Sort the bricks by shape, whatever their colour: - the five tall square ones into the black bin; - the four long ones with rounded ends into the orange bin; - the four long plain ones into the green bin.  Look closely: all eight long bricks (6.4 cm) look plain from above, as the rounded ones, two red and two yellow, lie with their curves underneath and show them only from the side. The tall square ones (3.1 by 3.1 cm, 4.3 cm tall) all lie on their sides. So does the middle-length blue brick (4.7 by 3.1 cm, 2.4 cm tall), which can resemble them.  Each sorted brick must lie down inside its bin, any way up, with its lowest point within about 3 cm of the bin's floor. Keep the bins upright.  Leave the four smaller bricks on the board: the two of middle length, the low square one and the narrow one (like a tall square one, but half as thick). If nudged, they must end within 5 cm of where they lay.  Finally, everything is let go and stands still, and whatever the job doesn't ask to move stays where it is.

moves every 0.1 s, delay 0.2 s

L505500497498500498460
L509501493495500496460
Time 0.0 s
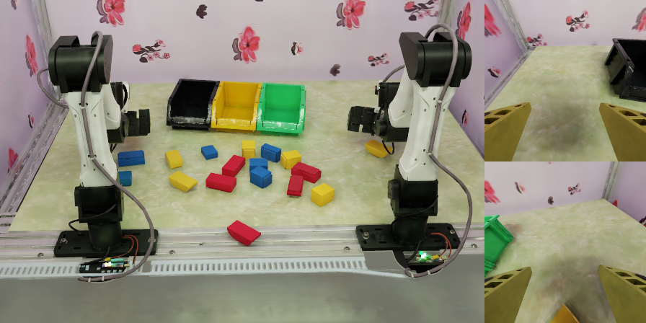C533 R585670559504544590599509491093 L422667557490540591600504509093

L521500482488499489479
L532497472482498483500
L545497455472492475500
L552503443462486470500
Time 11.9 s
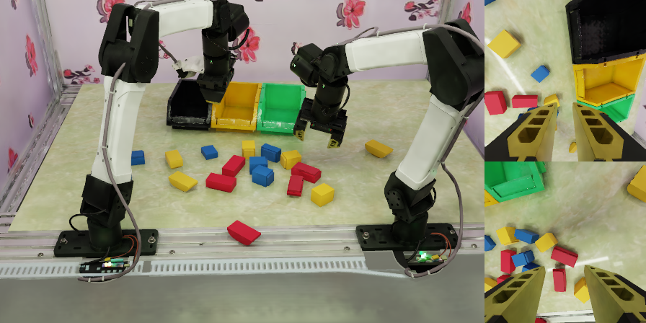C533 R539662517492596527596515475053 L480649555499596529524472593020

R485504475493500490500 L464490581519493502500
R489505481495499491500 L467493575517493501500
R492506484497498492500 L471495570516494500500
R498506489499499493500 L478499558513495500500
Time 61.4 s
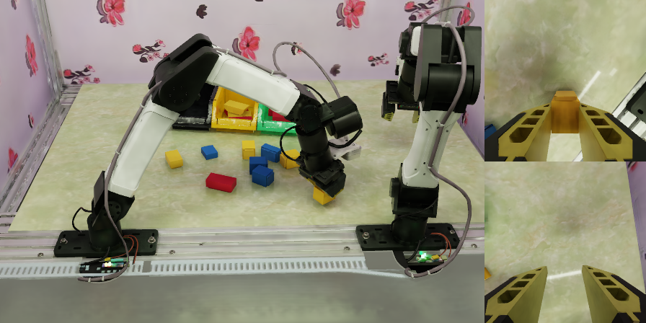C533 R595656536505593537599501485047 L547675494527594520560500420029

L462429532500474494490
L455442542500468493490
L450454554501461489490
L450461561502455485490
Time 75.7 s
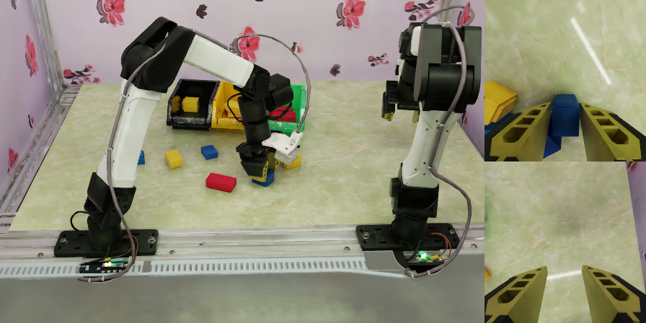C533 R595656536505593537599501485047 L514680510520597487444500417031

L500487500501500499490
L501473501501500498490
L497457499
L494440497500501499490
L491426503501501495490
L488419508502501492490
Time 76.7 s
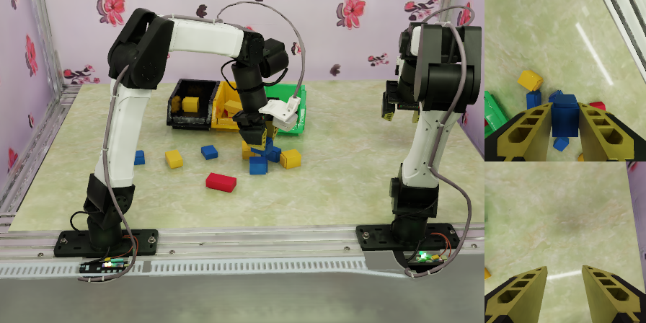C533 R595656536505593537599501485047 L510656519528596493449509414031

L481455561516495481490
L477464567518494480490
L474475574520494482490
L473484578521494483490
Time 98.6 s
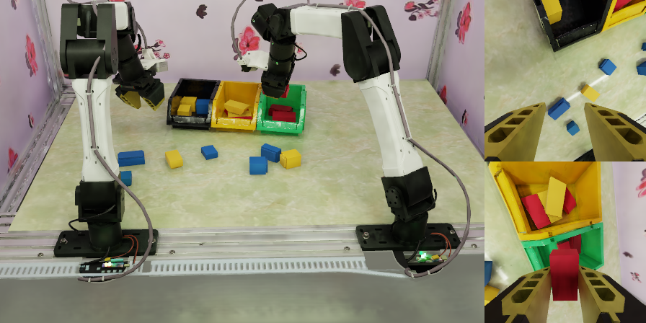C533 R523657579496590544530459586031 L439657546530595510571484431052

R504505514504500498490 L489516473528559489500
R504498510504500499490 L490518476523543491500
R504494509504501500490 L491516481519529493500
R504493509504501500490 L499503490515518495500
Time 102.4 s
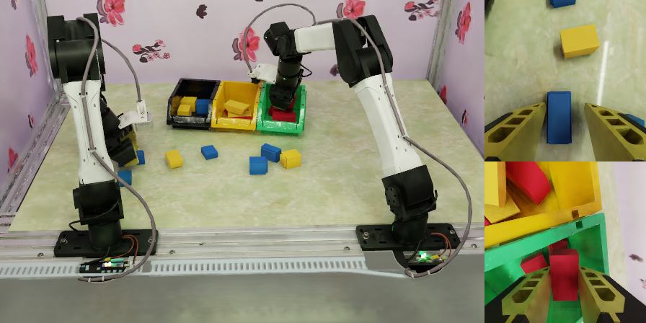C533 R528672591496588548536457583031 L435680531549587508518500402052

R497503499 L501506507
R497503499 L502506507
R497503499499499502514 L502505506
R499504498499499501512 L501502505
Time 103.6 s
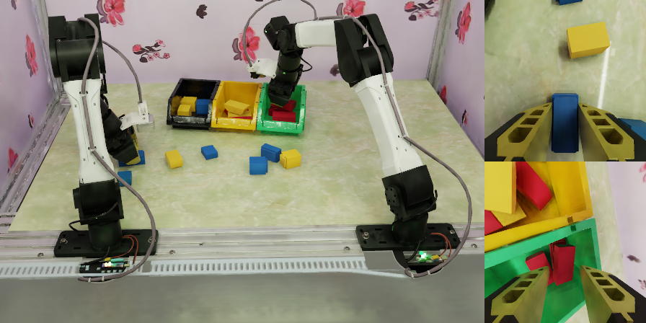C533 R527665589494588546536459584042 L435681533549587509519500402031

R508441473502509509500 L508432497500500502490
R522455472501513510500 L515431498501502504490
R538467464499519512500 L530443508503505506490
R545474461499524514500 L538456516504507507490
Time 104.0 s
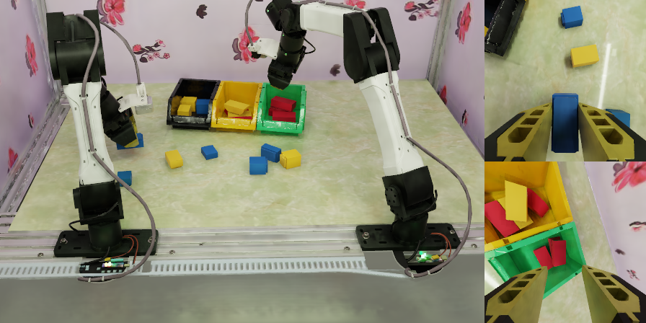C533 R528652584491587548543460581047 L437665536548587512518503402031

R553477460499529515500 L550468530509508508490
R554476461500531516500 L557474543515507507490
R553477460500533517500 L566483548517505506490
R552480460500534517500 L570488553519504505490
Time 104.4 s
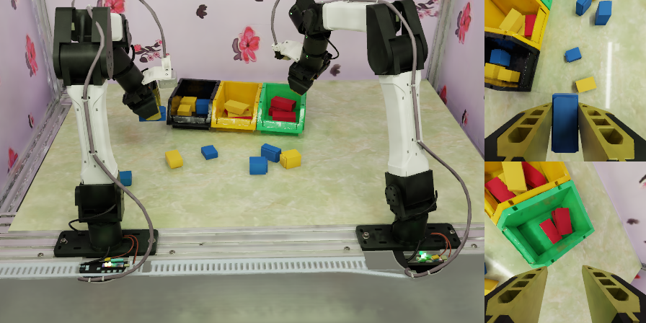C533 R545652570495590543565471570047 L455653544547587513504512401031

R553485455498536516500 L572488553520501503490
R553488451496537515500 L573486555521500502490
R553490451496537515500 L572485554520498500490
R553491451496537514500 L573485553520497499490
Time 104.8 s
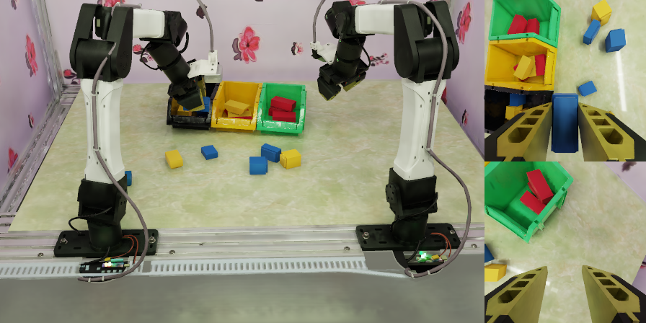C533 R564651557497591540588483544047 L482654554548586518493523403031

R551494452497535512500 L574487550518497498490
R547496454498533510500 L575488548517497498490
R541500463500527508500 L571492543514499497490
R537502471501522506500 L566496536511499497490
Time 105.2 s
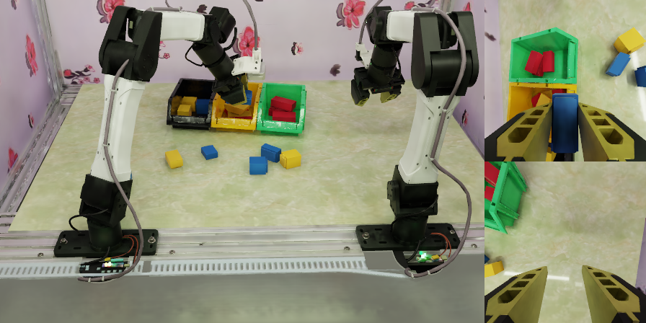C533 R583651545501592539599495509047 L508654564550583525489534407031

R528506479501516504500 L552499532510499497490
R520507485501512502500 L542500530510499497490
R510503491502508501500 L522501521508498499490
R505498494503505501500 L510501516507497500490
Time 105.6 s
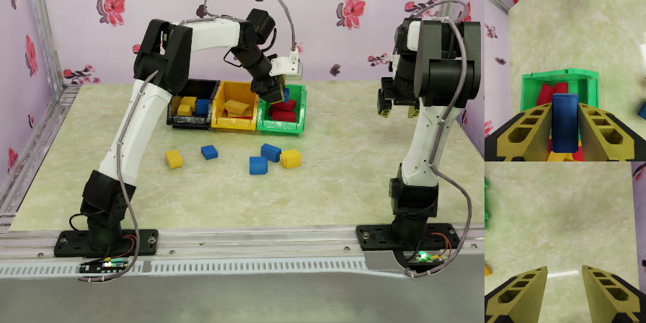C533 R594657537505594534599499489047 L529658571555579526486539409031

R502493497504504500500 L502496513506496500490
R501491497504503500500 L501492513507496499490
R500490498504502500500 L501492513507496499490
R501489497504502500500 L501492513507497500490
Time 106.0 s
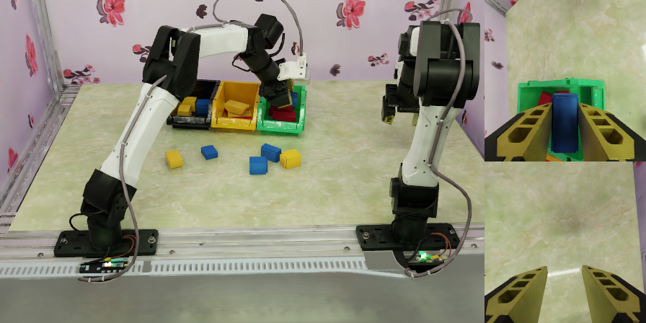C533 R595659536505594533599499487047 L531660572555580526486539409031

R500489497504502500500 L501493512507497500490
R500489497503502500500 L501492512507497500490
R500491498503502500500 L501493511506497500490
R500495498 L501494508504498500490
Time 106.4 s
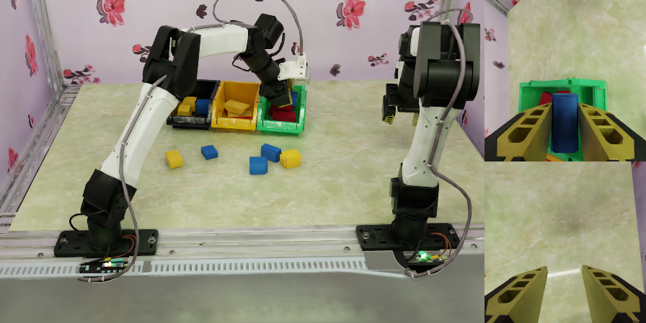C533 R595657536505593536599500486047 L531660573554579528487541410031

R500499498 L501495505503499500490
R500500498 L501496503
R500501498 L502496502
R500501498 L502496501
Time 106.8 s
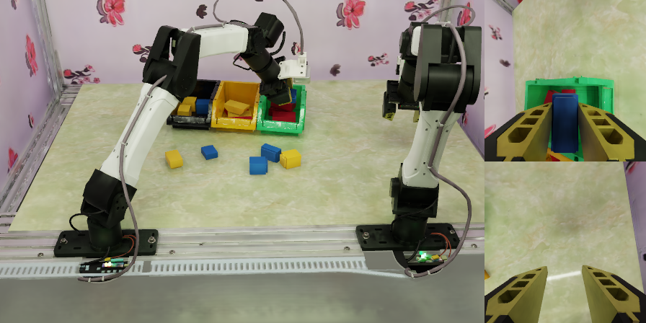C533 R595656536506593537599500485047 L531659575553578532489544411031

R500501498 L501497500
R500501498 L501497500
R500501498
R500501498
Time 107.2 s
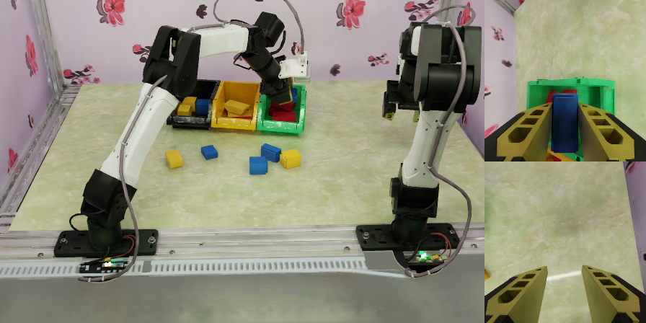C533 R595656536506593537599500485047 L531659575554578533489545411031

R500501498
R500501498
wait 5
L498487492501503500490
L495475485502506502490
L498488483501510505490
L500502483499514508490
L499512498499510507490
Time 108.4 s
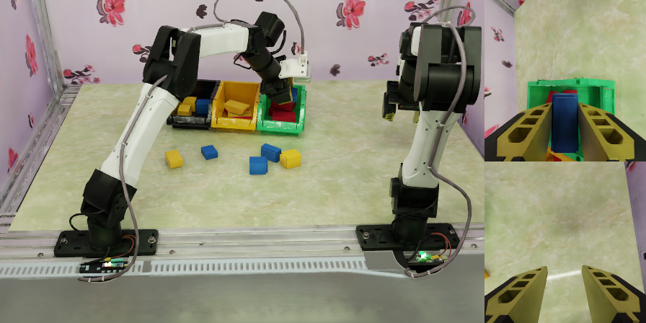C533 R595656536506593537599500485047 L531659574553579531486544412031

L496528512497506506490
L497545516496503505490
L501550514496503504490
L496543506495502504490
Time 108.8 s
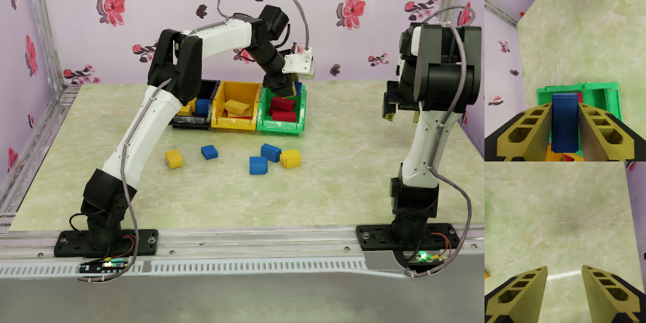C533 R595656536506593537599500485047 L535659577554578532479549415031

L492547500493502506490
L489547496492501507490
L488546495491501507490
L487546495491501508490
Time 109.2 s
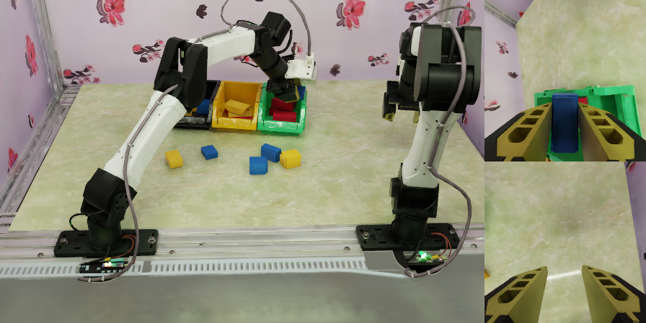C533 R595656536506593537599500485047 L537660580557576533479551417031

L486546494491500508490
L486546494491500508490
L485546494491500509490
L485547493491500509514
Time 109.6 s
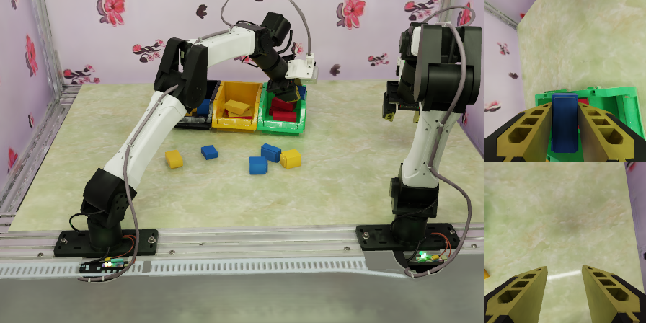C533 R595656536506593537599500485047 L537660580557575533479552417031

L485548492490500509511
L483539489490500510508
L483513488492500508500
L487468484497499504500
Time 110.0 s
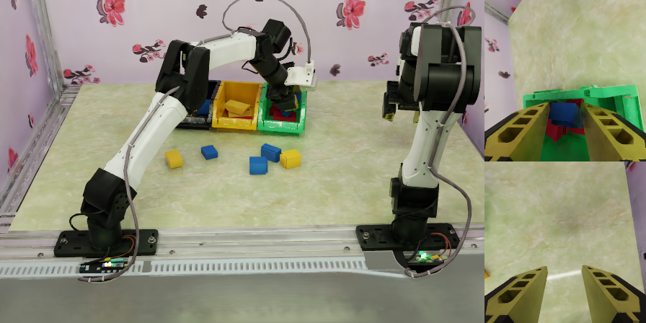C533 R595656536506593537599500485047 L536670578553581526476544413042

L491435482501498500500
L488429473500492500500
L483428465497486500500
L477442440486475505505
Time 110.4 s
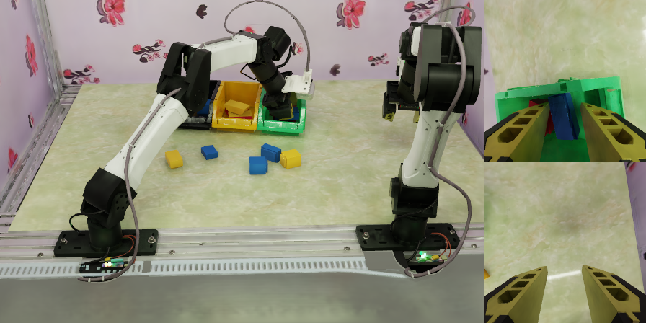C533 R595656536506593537599500485047 L533667575549584524476539411042

L473464420474465510505
L477480413470456512500
L481486414470451514500
L487508422474455515500
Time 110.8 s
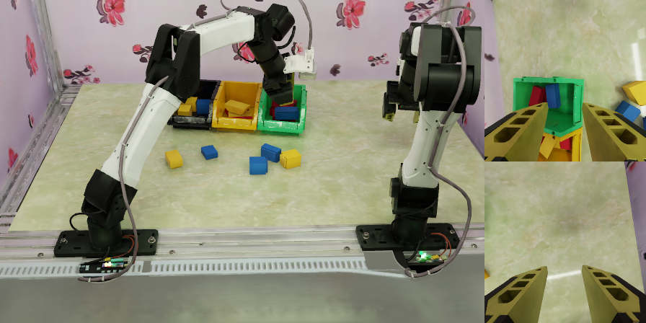C533 R595656536506593537599500485047 L530653556539590520497523403046

L491526429477461515500
L492533451485473511500
L491533470492483507500
L492516489498489503500
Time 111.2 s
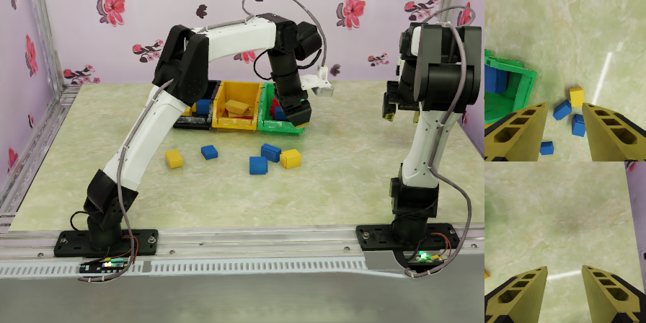C533 R595656536506593537599500485047 L533663532521598506528500404046

L495499501502493499500
L499486506505495497500
L497485504504497498500
L495486502503497499500
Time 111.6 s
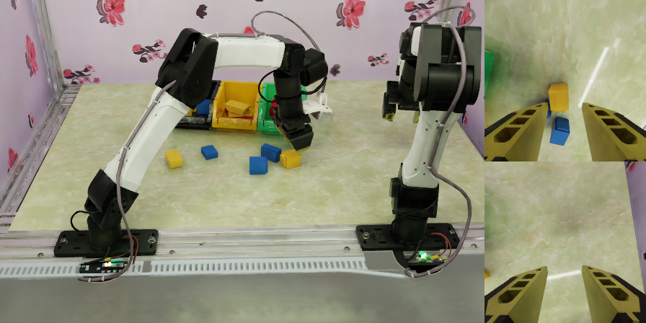C533 R595656536506593537599500485047 L532671529517599503534497406046

L493486501503497500500
L494486501502498499500
L496486501
L498491501
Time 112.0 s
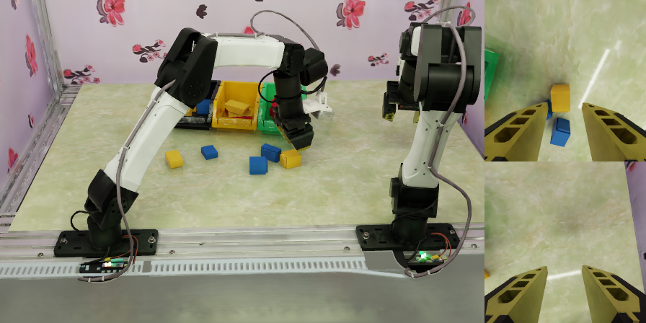C533 R595656536506593537599500485047 L531669529516599505536499407046

L498498500
L497503500
L497504500
L498504500
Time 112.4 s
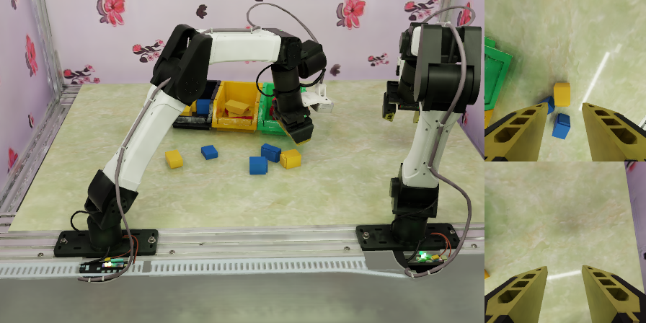C533 R595656536506593537599500485047 L531666529518598507536499407046

L499503499
L499503498
L500503499
L500503499
L500503499
L500503499
L500503499
L500502499
L501502499
L501502499
L500502499
L501502499
L501502500
L500502499
L501505501500500501506
L501508503501500500506
L502519506501499500500
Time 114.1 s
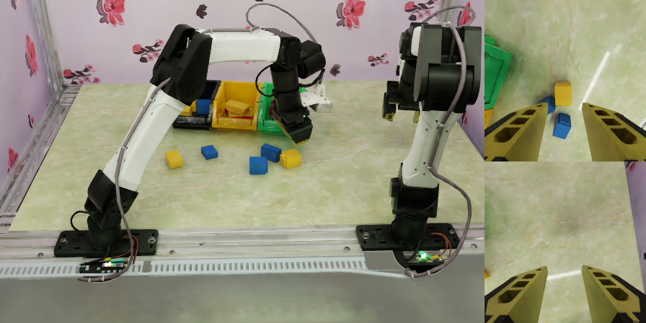C533 R595656536506593537599500485047 L531666529518598506537499407050

L502530508502498500500
L503534509
L503535509502498500500
L504527507
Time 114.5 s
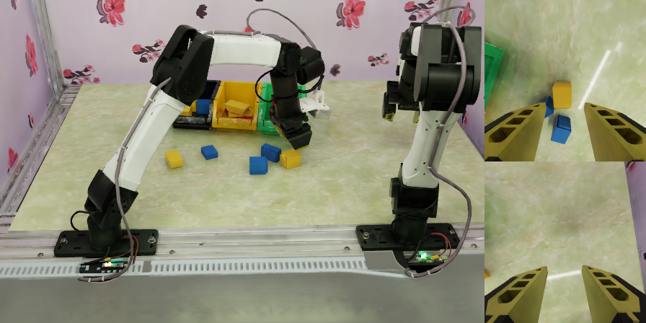C533 R595656536506593537599500485047 L530673529516599505537499407052

L504518505501499500500
L503510505
L504506505
L504505505
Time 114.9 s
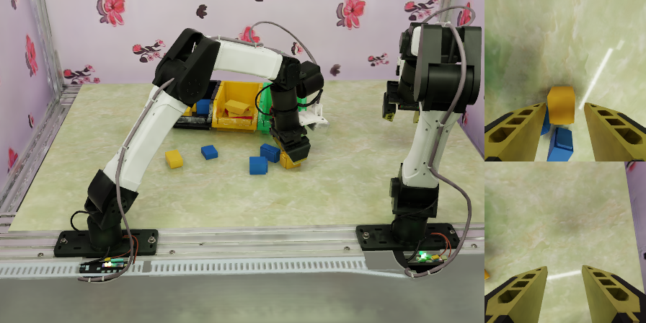C533 R595656536506593537599500485047 L529679529515599505537499407052

L504504505
L504503505
L504503505
L504503505
L503501504
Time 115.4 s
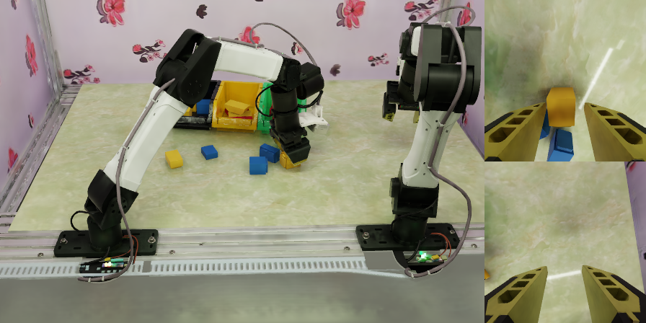C533 R595656536506593537599500485047 L530680529515599505537499407052

L502499503502499499468
L502497503502499499468
L501497502501500499483
L501498500500500499490
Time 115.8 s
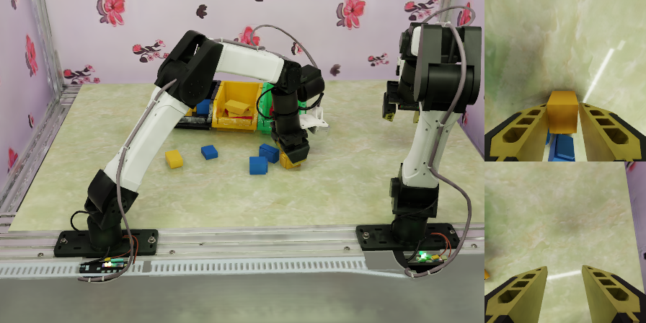C533 R595656536506593537599500485047 L530681530515599506538500407030

L500485500501500499490
L500472499501500498490
L496451497501502498490
L492433495501503498490
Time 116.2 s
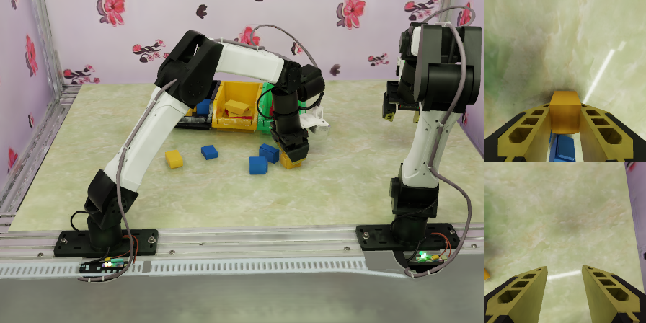C533 R595656536506593537599500485047 L531680530516599507538500407030

L484423495500509497490
L478418496499514496490
L470427506501518495490
L467438513502520494490
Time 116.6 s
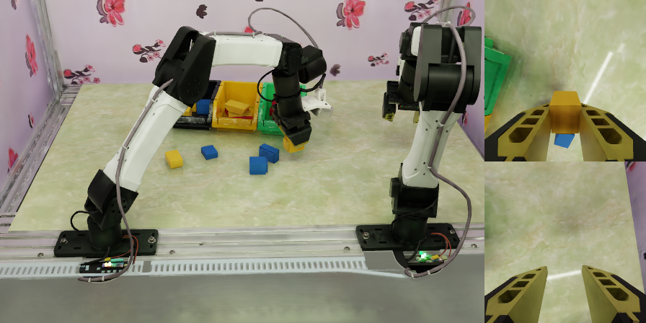C533 R595656536506593537599500485047 L530664532519598509535502406030

L460456520504523494490
L458466527507525493490
L452471535511528492490
L449475540514530491490
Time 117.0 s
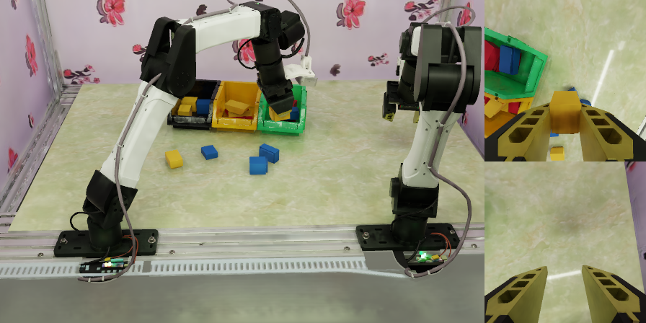C533 R595656536506593537599500485047 L519651543524596511522506403030

L448479545516531491490
L449480546518531492490
L450488549518527494490
L451494552517524496490
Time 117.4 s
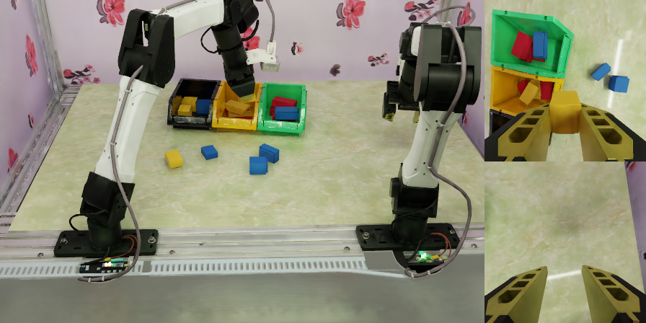C533 R595656536506593537599500485047 L498649561530594517503517401030

L454499549515518498490
L458504547512513499490
L470514534507509498490
L482519522503506498490
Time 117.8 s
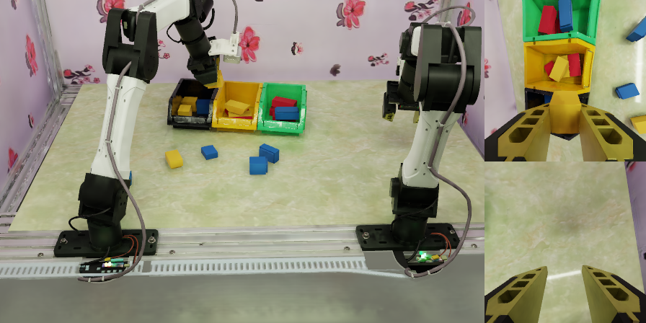C533 R595656536506593537599500485047 L476650579531591527492531405030

L496518508500506497490
L504517499498506497490
L507513495497506496490
L508511493497505496490
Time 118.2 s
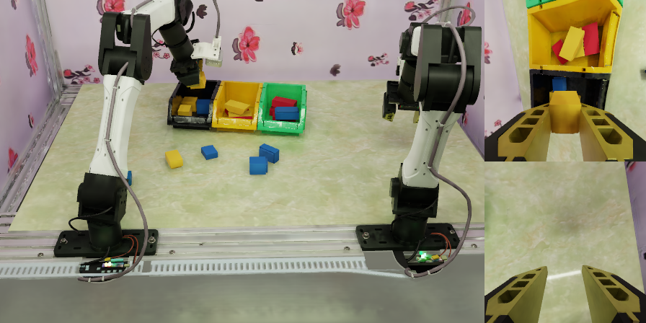C533 R595656536506593537599500485047 L470653584530591529492533406030

L508509494497505496490
L509508494497505497490
L509507494498505496490
L509506494498505496490
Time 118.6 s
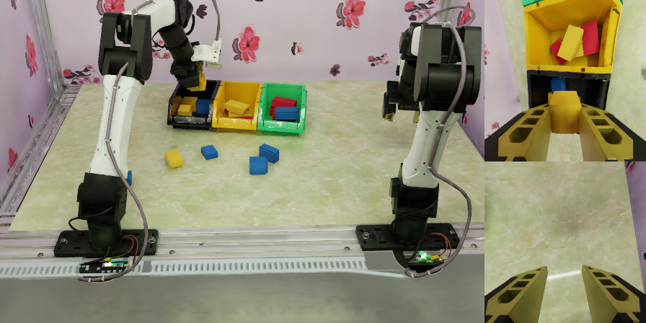C533 R595656536506593537599500485047 L470655584531591528491532406030

L506506495498504497490
L505502497499503498490
L503501498
L501501499
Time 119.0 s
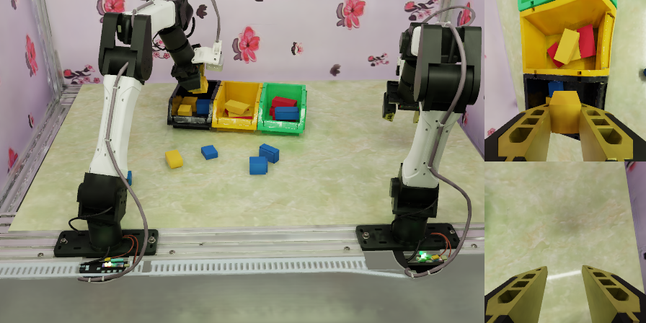C533 R595656536506593537599500485047 L472656583534590526489531406030

hold
L499502500
L499502499
hold
